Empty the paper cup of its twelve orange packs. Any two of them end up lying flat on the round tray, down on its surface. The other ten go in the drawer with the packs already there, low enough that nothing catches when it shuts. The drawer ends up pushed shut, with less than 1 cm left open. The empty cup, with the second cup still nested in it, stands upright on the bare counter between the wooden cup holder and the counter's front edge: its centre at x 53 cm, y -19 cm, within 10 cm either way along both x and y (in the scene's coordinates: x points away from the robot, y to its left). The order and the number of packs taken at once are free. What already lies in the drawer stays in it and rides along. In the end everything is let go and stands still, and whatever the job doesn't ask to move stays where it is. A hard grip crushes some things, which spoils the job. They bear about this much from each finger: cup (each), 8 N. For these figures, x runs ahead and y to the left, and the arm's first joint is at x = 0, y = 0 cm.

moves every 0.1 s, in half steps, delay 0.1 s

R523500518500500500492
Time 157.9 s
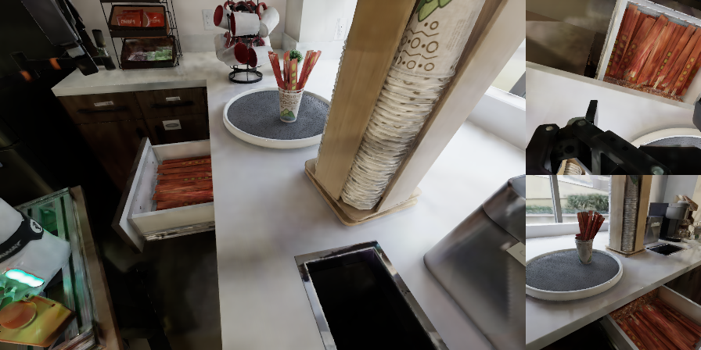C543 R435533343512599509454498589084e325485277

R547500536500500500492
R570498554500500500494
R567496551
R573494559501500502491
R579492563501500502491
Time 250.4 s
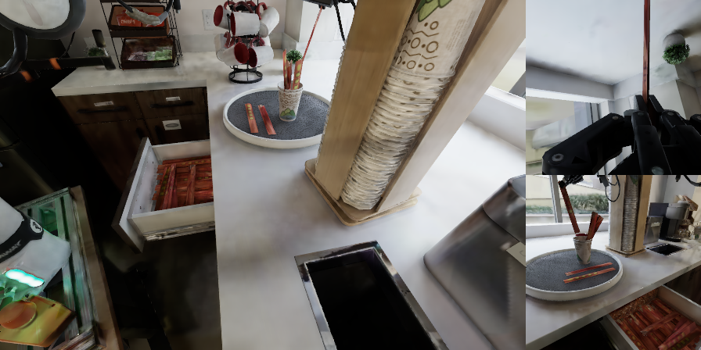C543 R546518451532560573415485550004e427503341

R419510501476488500496
R413516493473488499496
R408522487471488498496
R407524483471490498496
R401530475471490498496
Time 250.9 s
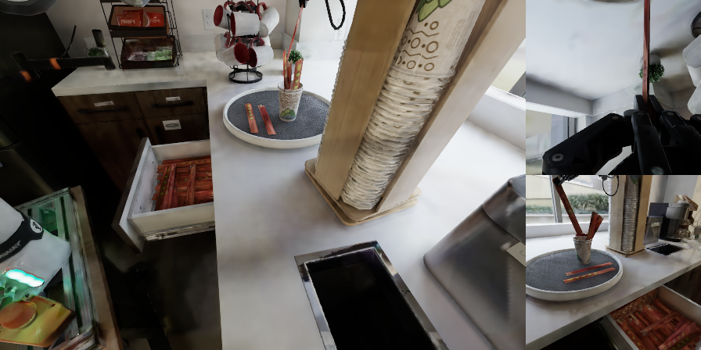C543 R532518456524568569410489542004e421497341

R397534466471488498496
R394538456471488498496
R417534452475492498496
R419540442475492498496
R419548433475492498496
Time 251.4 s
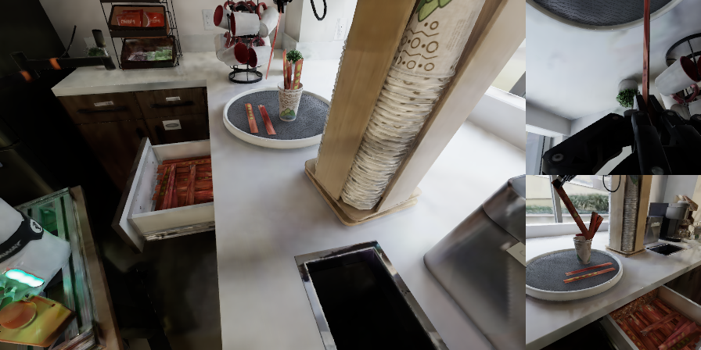C543 R516522456518575563406494534004e413488339

R414556427474490496496
R426546433477494497496
R426548428477494497496
R426552424479492497496
R422560419476490496496
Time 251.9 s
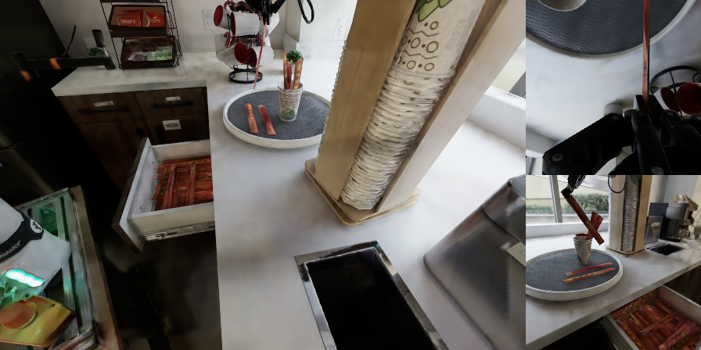C543 R505530450513582556404496528004e406481334

R433550425480492496496
R434552422480494496496
R432552419480492496496
R430558413478492495496
R440548422481494493496
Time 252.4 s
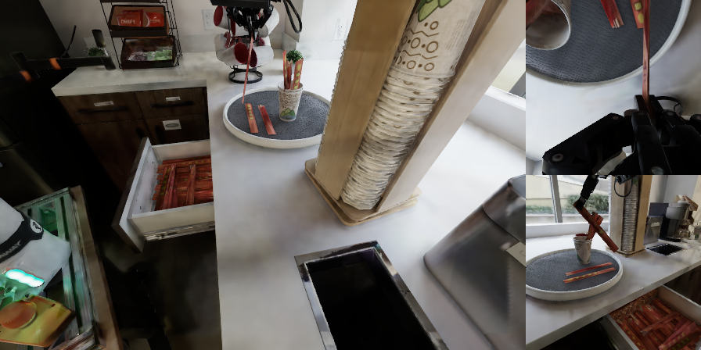C543 R494539442508587549402498521004e400476330

R439548420481494493496
R437550419481492493496
R433556416480492494496
R443546427481494493496
R442548425481494493496
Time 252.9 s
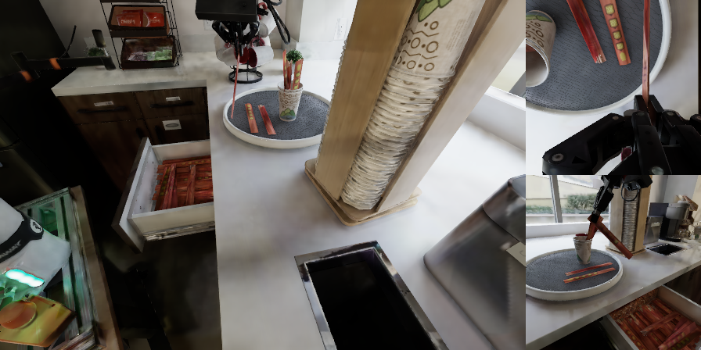C543 R484548433505591542401499514004e393473326

R439548424481492493496
R432554419481490493496
R443544427484492494496
R440546426483492492496
R440548426483492492496
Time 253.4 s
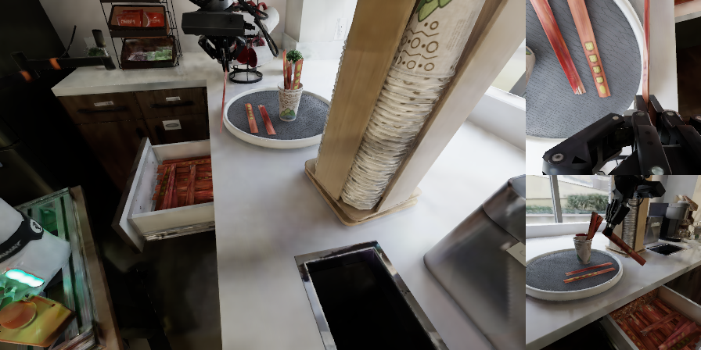C543 R474557424501594534400499507004e388470322

R434554422483490492496
R445544433485492491496
R444548435485492491496
R445552437484492490496
R440562435484492490496
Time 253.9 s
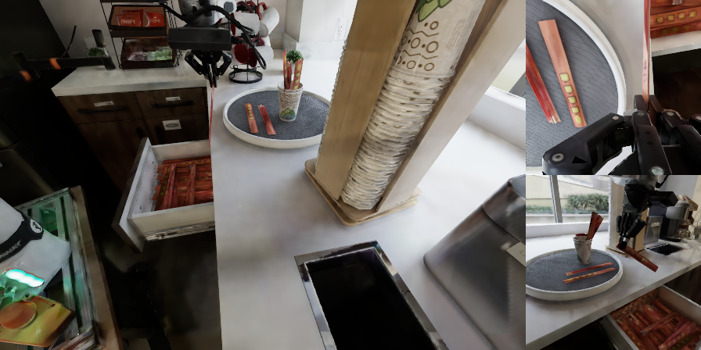C543 R464566416498597525400498500004e383469320

R451552445488494488496
R451556450489492490496
R452560452489492490496
R448568453488492488496
R459558459491494489496
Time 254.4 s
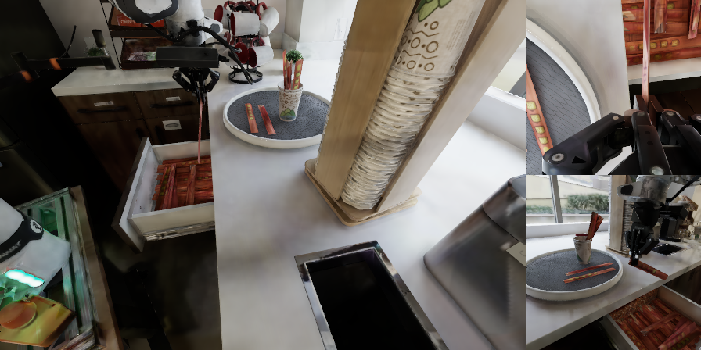C543 R455577410496598517400497493004e380468319

R457562463491494489496
R457564464491494489496
R454574466488492488496
R463564473491496489496
R463568477491496491496
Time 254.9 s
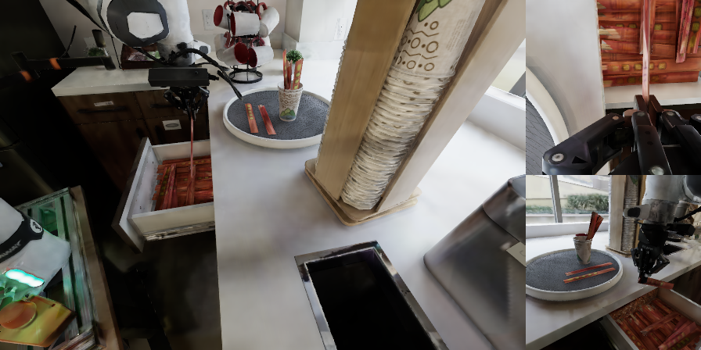C543 R446589405496599510401498486004e380468319

R464574479491498491496
R459582477490496492496
R467570480491498491496
R474574481493500490496
R482580480493500490496
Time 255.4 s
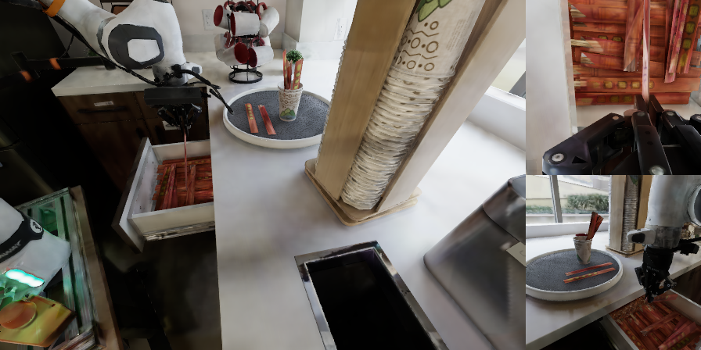C543 R438602403496600504402497481004e383470323

R488576479494500492496
R491586480495500494496
R494592483497500493496
R498574486499502492496
R497574497499504494496
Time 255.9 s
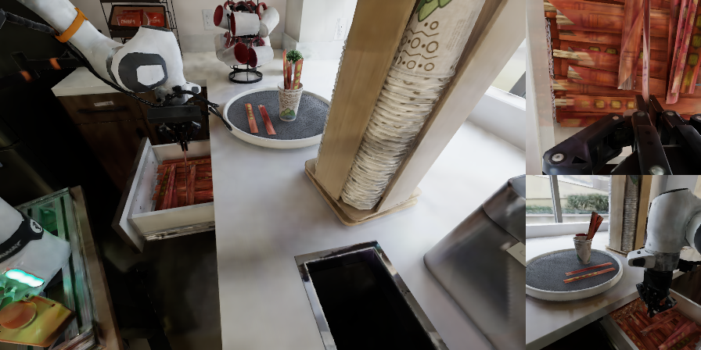C543 R436617400497600499403497478004e390472328

R499566507501504493496
R499556513501504493496
R501550517501504493496
R502544519503504492496
R504540518503504492496
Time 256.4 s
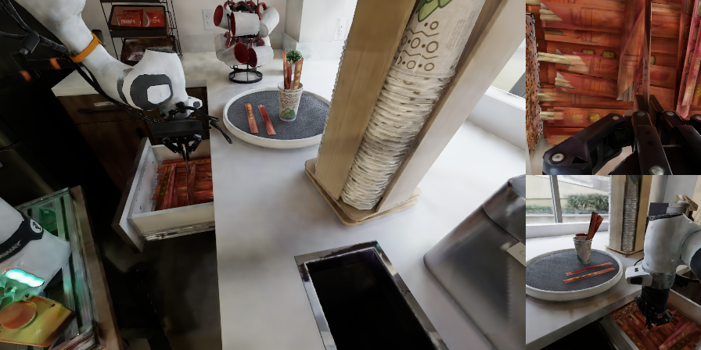C543 R434627401497600498403496477004e397477334

R503536516503504492496
R503530516504504494496
R502524514504504494496
R502522514504504494496
R504520514503504492496
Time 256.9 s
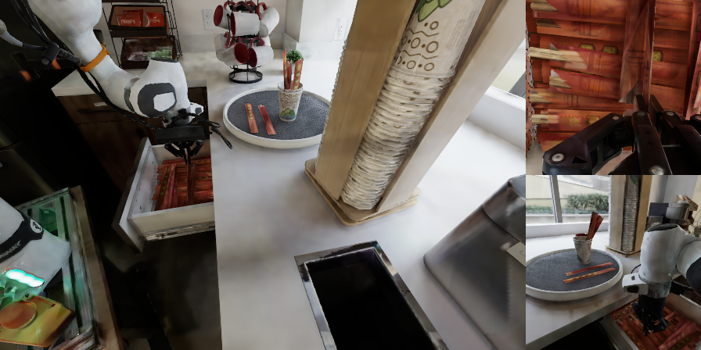C543 R434633403497600498403496478004e400480338

R502520514503504492496
R503516512503504492522
R502510510504504494522
R503506507504504494520
R504502505504504494511
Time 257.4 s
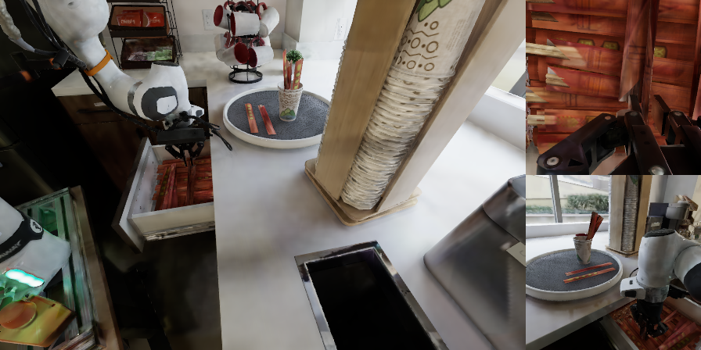C543 R434636405497600498403496478019e402482340

R505500502503504492500
R503500501503504492500
R501500497502502495500
R496500495
R497500493
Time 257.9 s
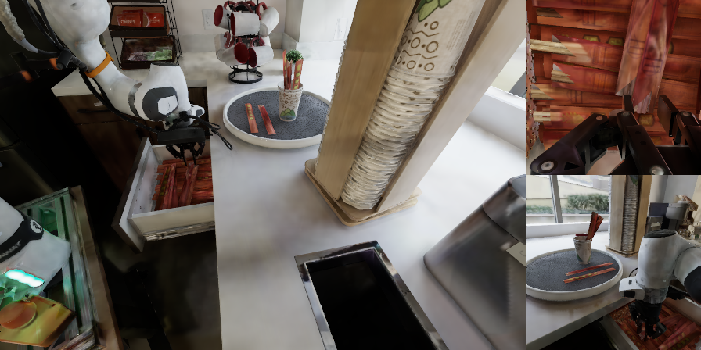C543 R435636406499600499402499479026e402482341

R497500493
R499498494
R498496496
R499496498
R500494500
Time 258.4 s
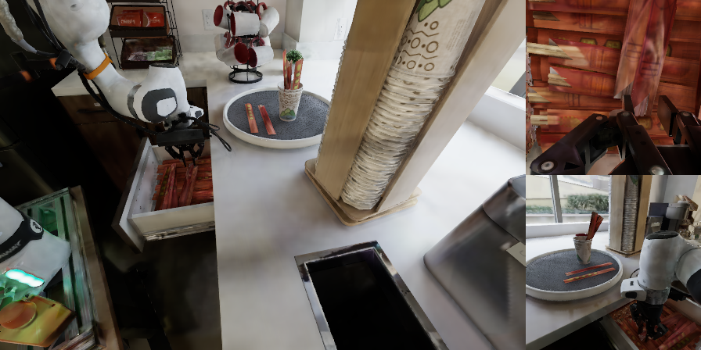C543 R434637405499600499402499479026e402482341

R500494500
R500494500
R500496500
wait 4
R499466498
R499434498
R504388498500502500504
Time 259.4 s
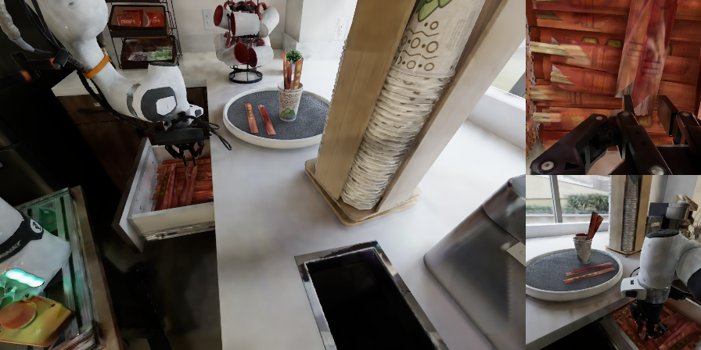C543 R435635406500600500402500479026e400481340

R506354495
R525346493503506503522
R542352490509510505518
R561370490511514506535
R573388491514516507526
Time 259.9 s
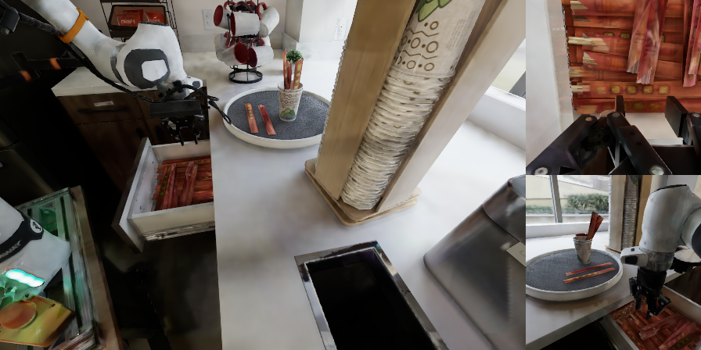C543 R440611407502600503401503484044e389473329

R590394499515520509536
R602394507518522510527
R612392511519524509518
R619392514521524508510
R619394516522524510500
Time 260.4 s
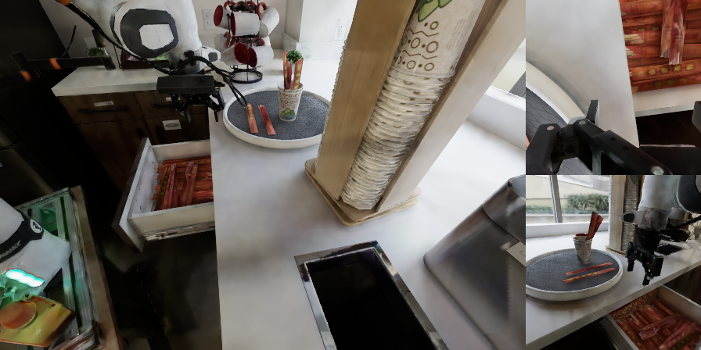C543 R458590405503599513400503501084e384469321

R619396516522524510500
R622398517522526510500
R624398521522526510500
R626402522525526511500
R631406526525526511500
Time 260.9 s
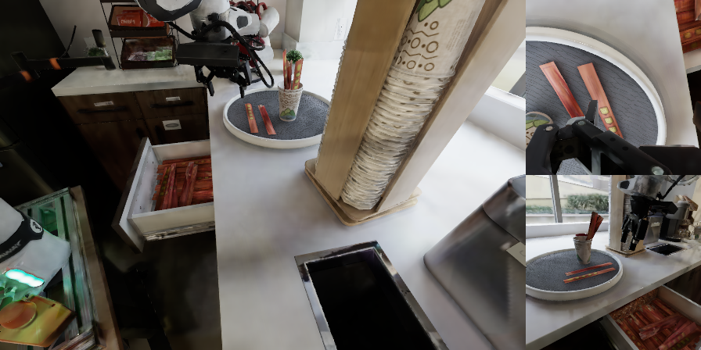C543 R480569405507597525402502520084e386469319

R633410527523528512500
R636414528523528512500
R637414530523528512500
R639414531525528513500
R641412530525528513500
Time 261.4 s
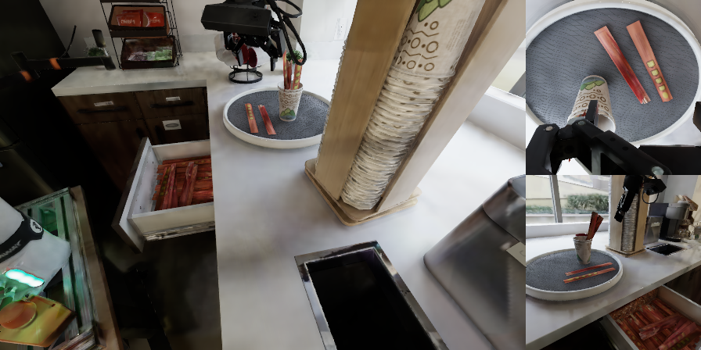C543 R502549406512592536407497537084e393472320

R643412530525528513500
R608442526520520511500
R571474525513510509500
R539502524509504509500
R522512523506500508500
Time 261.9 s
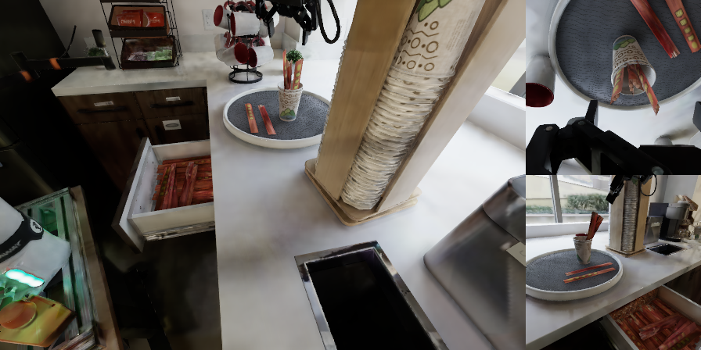C543 R520534407516588544414491550084e403476323

R515512519504500509500
R512510517503498507500
R513506514504498505500
R511502510
R507498506
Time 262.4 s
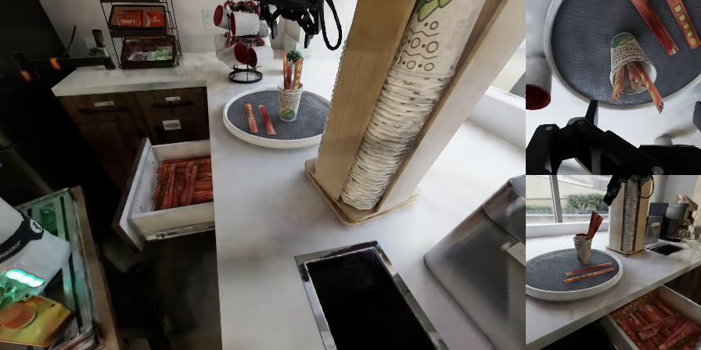C543 R521536410513588545414488550084e406478324

R502496499
R499496498
R497496497
R497500497
R497500497
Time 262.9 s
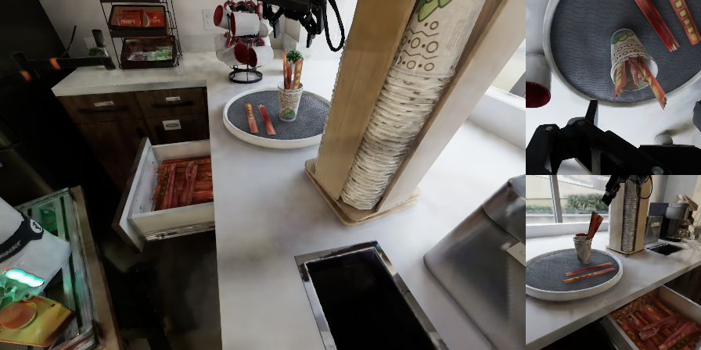C543 R523536410513588546414487550084e407479325

R497502497
R497502497
R497502497
R497502497
R497502497
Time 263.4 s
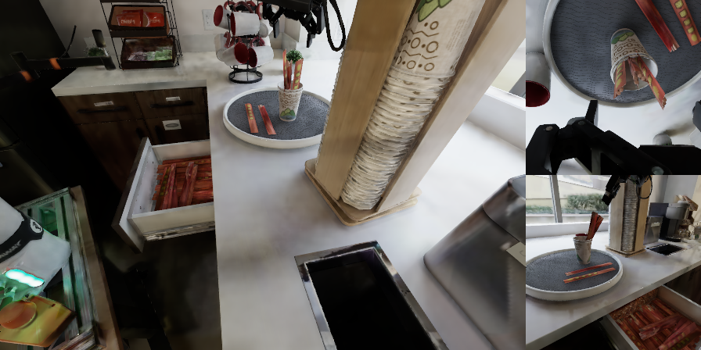C543 R523536410513588546414487549084e407479325

R498528510
R499556522
R501560526
R509566533498502496500
R514562535499502494500
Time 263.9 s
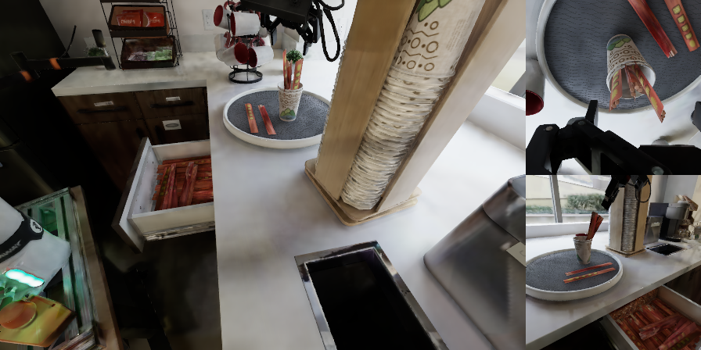C543 R521542412511588546414486548084e408479325

R516556535499504494500
R516546530499502492500
R516538526499502494500
R516532521499502494500
R515526519499504494500
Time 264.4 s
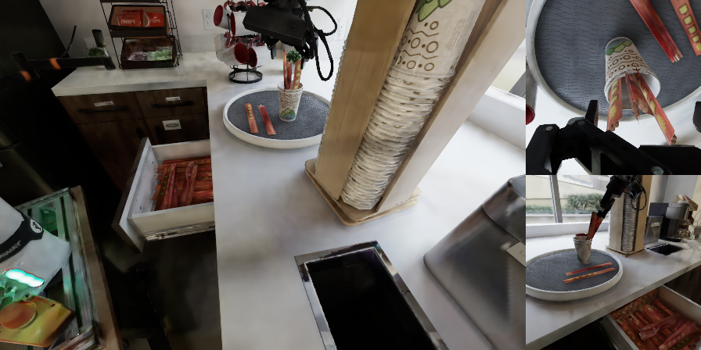C543 R521551416511588546414486548084e411481328

R515524519499504494500
R515522519499502494500
R515522519499502494500
R515522519499502494500
R516518517499502494500
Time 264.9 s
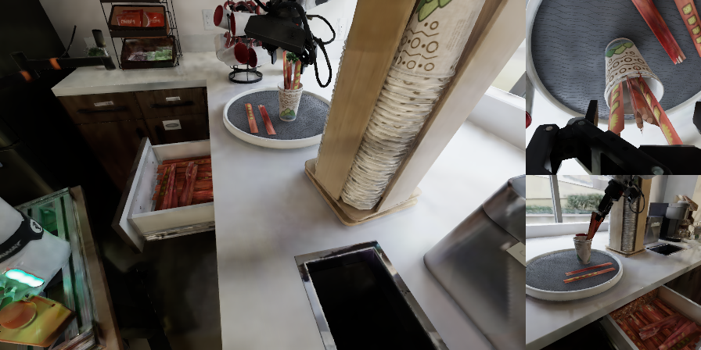C543 R522554418511588546414486548084e412483329

R516512515499502494500
R515508513499502492500
R514504511499502492500
R514504511499502492500
R510506508499502494500
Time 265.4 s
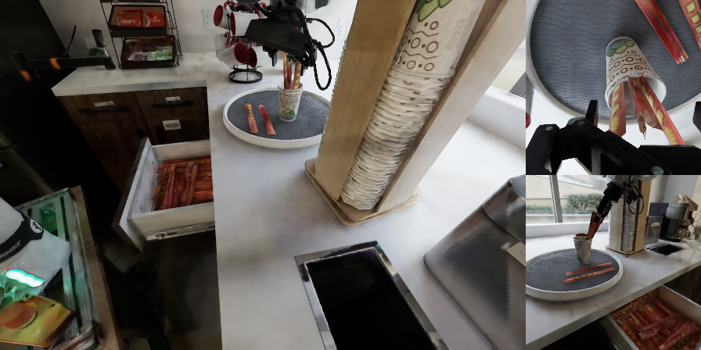C543 R523555419512588546414486548084e412483329

R508506503
R507504497
R504502494
R501500493
R498498496
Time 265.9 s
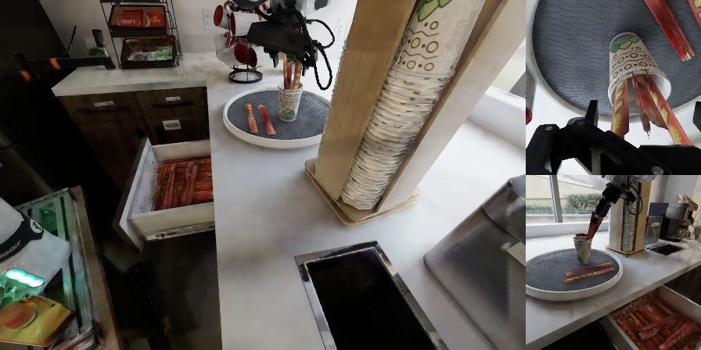C543 R524556420514588546413489549084e413484330

hold
hold
hold
hold
hold
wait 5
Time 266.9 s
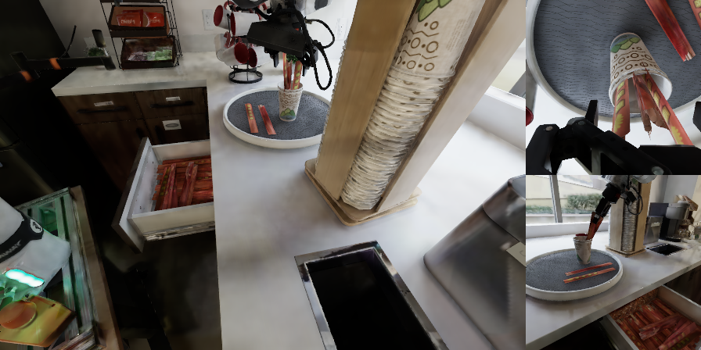C543 R524556420514588546414489549084e413484330

hold
hold
hold
hold
hold
hold
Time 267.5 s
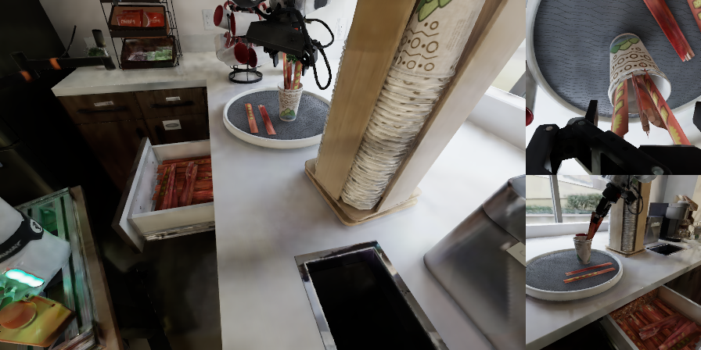C543 R524556420514588545414489549084e412483330

hold
R502500499500500500460
R502500499500500500460
R502500499500500500460
R500500500500500500460
R500500500500500500460
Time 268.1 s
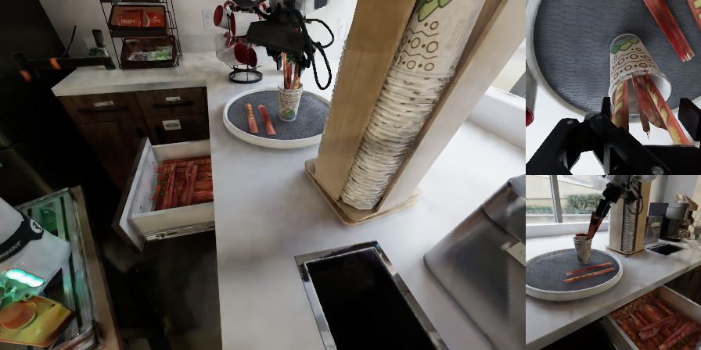C543 R524556420514588545414489549058e412483330

R500500500500500500460
R500500500500500500460
R500500500500500500465
R500500500500500500474
R500500500500500500483
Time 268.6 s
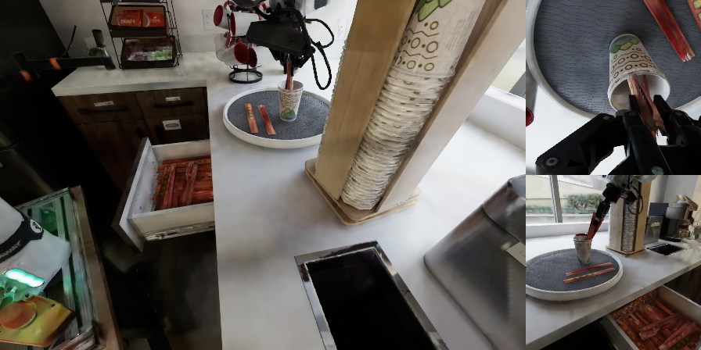C543 R524556420514588545414489549014e412483330

R501500502500500500489
R501500502500500500489
R501500502500500500489
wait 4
R498486495
R497470488
R493438475
R490412463
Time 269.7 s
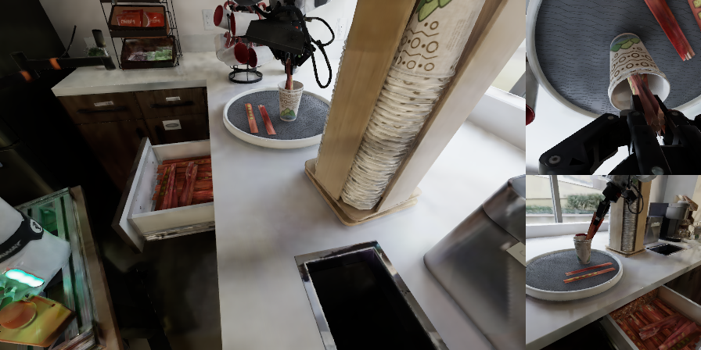C543 R524554420515588545414489550011e412483329

R484390450
R482378445
R480372441
R480370441
R485410458
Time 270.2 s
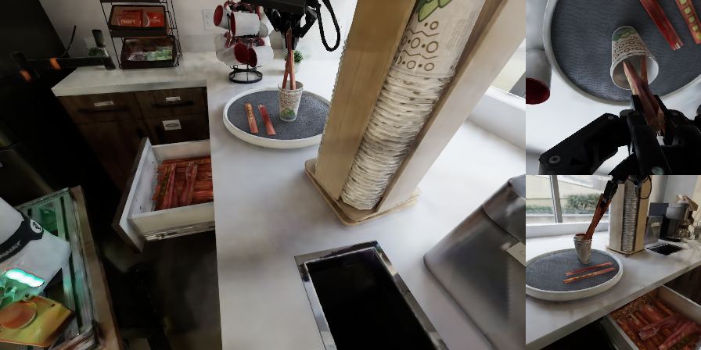C543 R522535412516588546414490550011e406478325

R491448475
R498484490
hold
R504504500
R508500503
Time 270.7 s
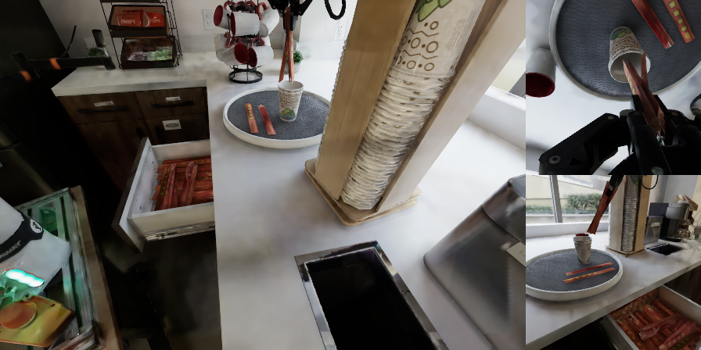C543 R519526407515588545414489550011e403476322

R508496503
R506496504
R502496504
R499498503
hold
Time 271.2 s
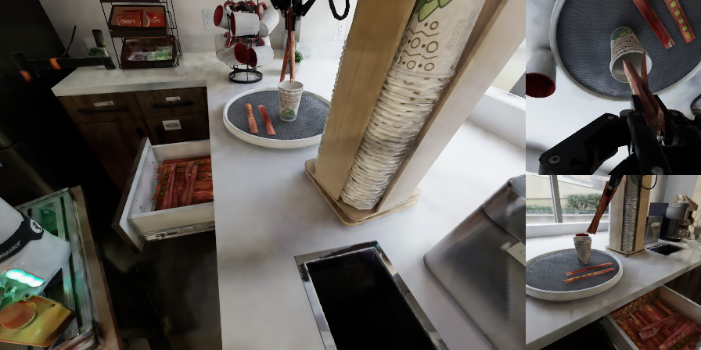C543 R521526407515588545414489550011e404477323

hold
hold
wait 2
R478498501486492502490
R458496504470484502490
R438498504460478503490
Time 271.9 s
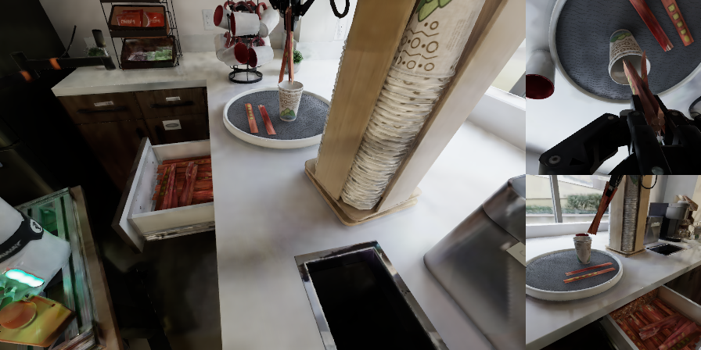C543 R519526407513590542413490548011e404477323

R431500507457478502490
R426516501457478502490
R423530491457478502490
R440530488468484501490
R438534480470486502490
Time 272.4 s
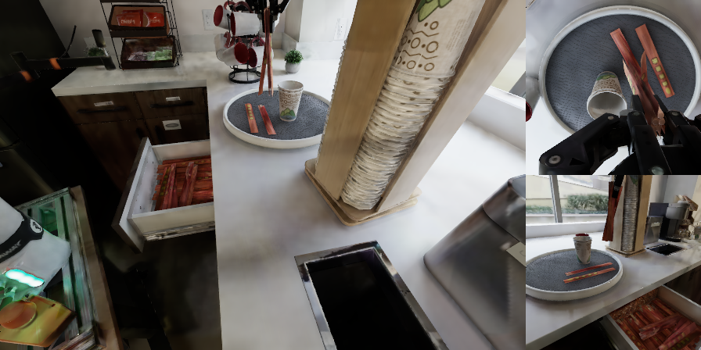C543 R505528406506598517406500535011e403477326

R433540473472488502490
R421548466470486502490
R432536471478488501490
R424536468478488501490
R419538462476486500490
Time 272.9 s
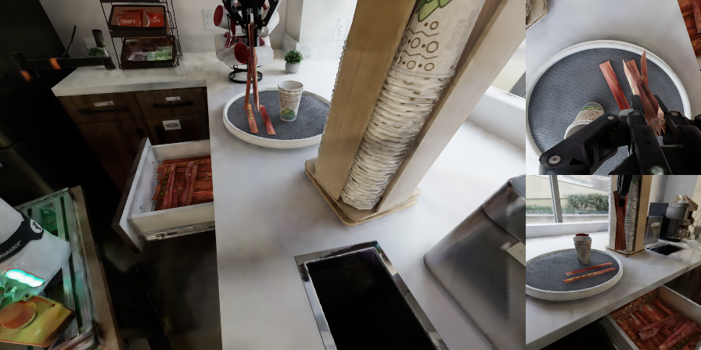C543 R496536402504600501404503526010e400476327

R409546455473484499490
R422538463478488499490
R419540462478486499490
R416542459476486500490
R409548454474486501490
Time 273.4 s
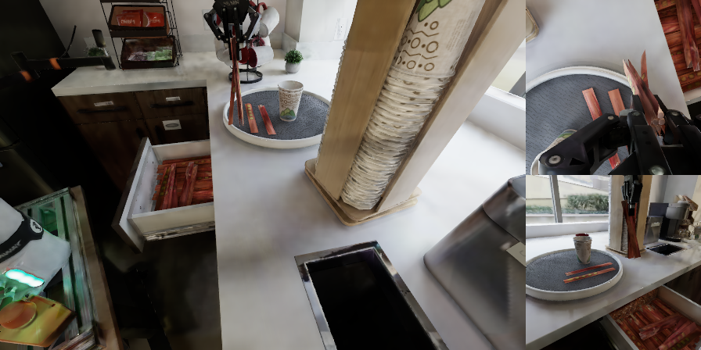C543 R485543397503599486402506517010e394473326

R421538461480488500490
R421540461479488498490
R420542459478488499490
R412548456475488498490
R424540464479490498490
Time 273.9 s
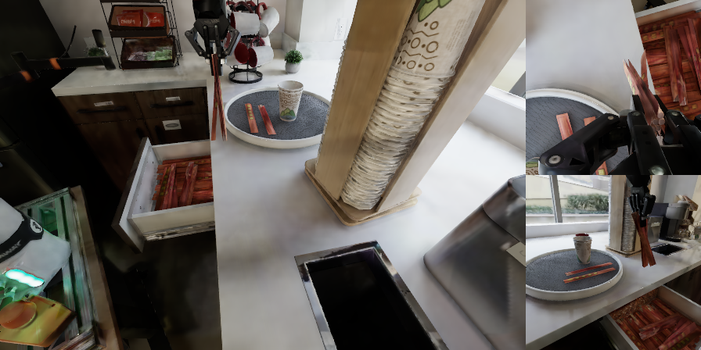C543 R473551392503596471400506507010e389471325

R423546467479490498490
R423550467479490498490
R418558465478488499490
R431548470482490499490
R433552473483490497490
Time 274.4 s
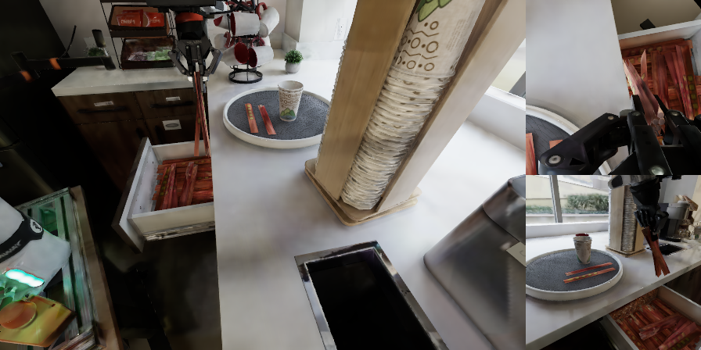C543 R461561388505591458400505499010e386470325

R434556475483490497490
R428564476481490498490
R439554482486492498490
R442560484488492497490
R445568490488492497490
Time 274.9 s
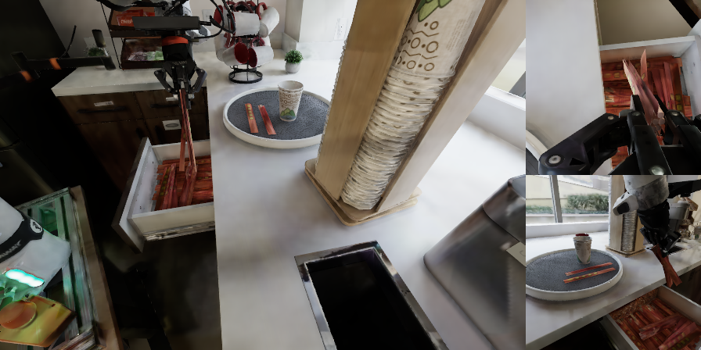C543 R450570385507585448400504492010e385471326

R441580492486490498490
R453570497490492498490
R452574500490492498490
R452578500490492498490
R447586500488490497490
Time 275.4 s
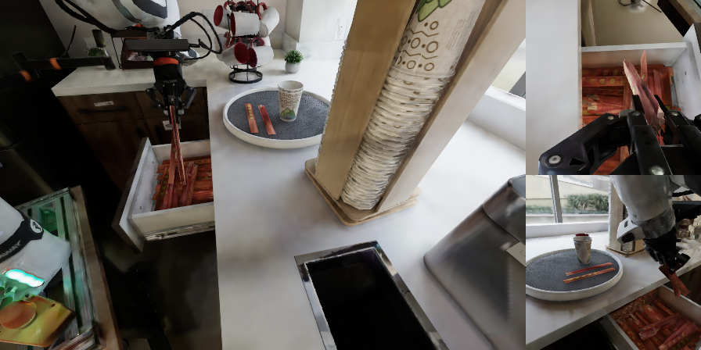C543 R441581383509579440401502487010e386472330

R456572500490492498490
R464580499492492497490
R474586496493494499490
R482582495495494498490
R487590495495494498490
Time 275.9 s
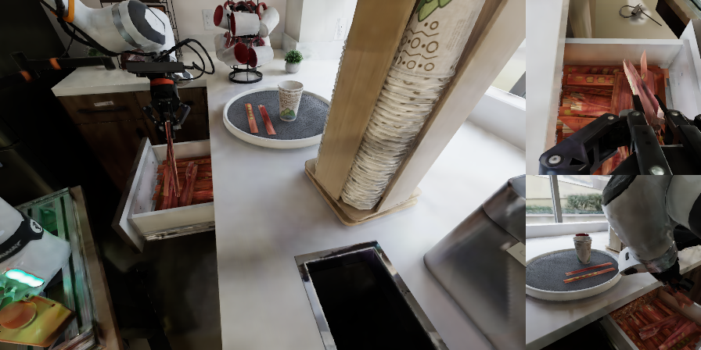C543 R434594383512574434402500482010e390475336

R489598496497494497490
R490580498
R489574514
R485566531
R484568551515500500490
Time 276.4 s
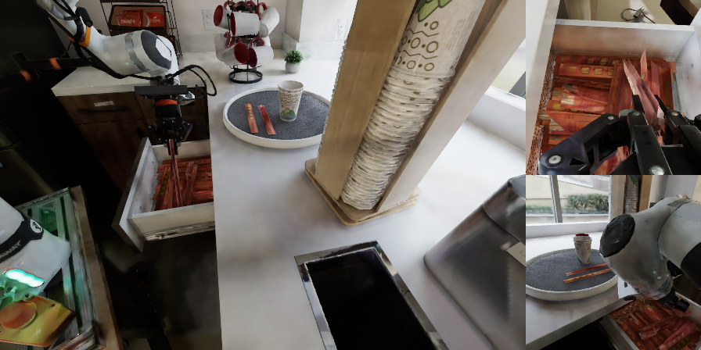C543 R433608382514572431402499479010e395480343

R483576565530500504490
R484588567545502508490
R482590561552502509490
R483566536541504508490
R479558522539506509490
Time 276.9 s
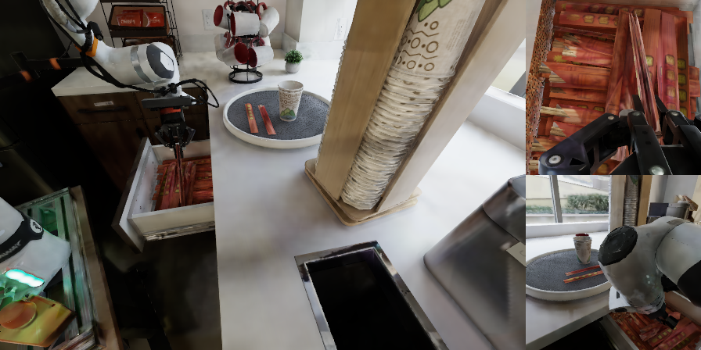C543 R432620394513583446403501477010e398483346

R478552519537504509490
R477552517538504511490
R479538507528504509490
R479530503526502508490
R479526503523502507490
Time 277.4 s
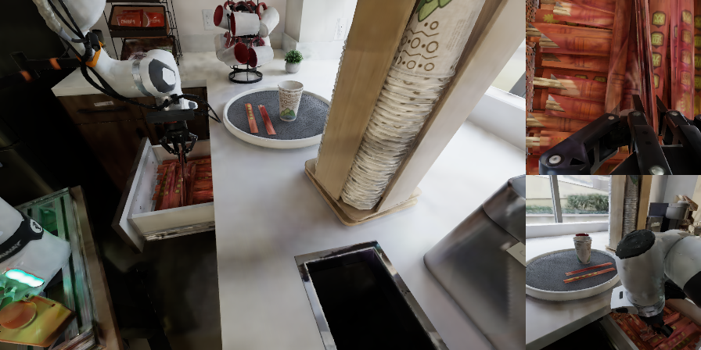C543 R432629399509592462402501479010e400483344

R479526503523502507490
R480524500521500508490
R482522499519500509490
R484522498519500507490
R484522498519500507490
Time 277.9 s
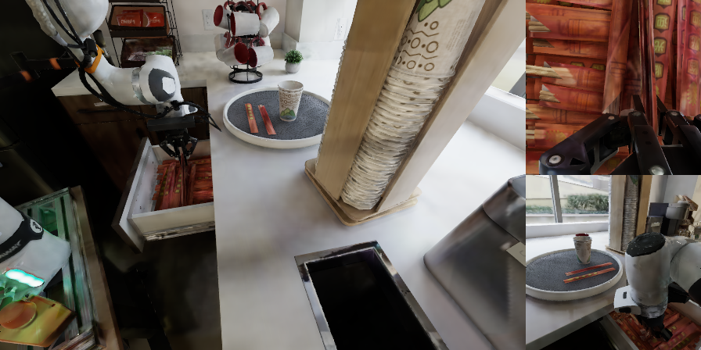C543 R431634401507596472402501479010e402483343

R483518497516500506490
R485514496511500506523
R486510493509500505523
R486508493507500506522
R486506493506500504513
